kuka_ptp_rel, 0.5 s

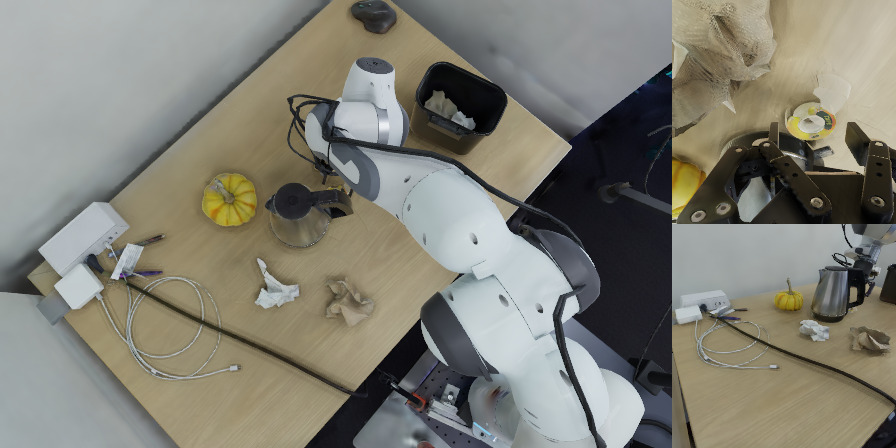R joints -5 38 -17 -94 34 111 -145, 605 -128 39, -11 39 -91, -96 -26 0, 66. Camera 397 114 1069, 14 -16 -98, -75 -67 0

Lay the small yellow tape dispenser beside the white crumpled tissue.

PTP_REL {A1 -0.13, A2 0.92, A3 0.40, A4 -0.31, A5 0.61, A6 1.13, A7 -0.47}
GRIP(66.2)
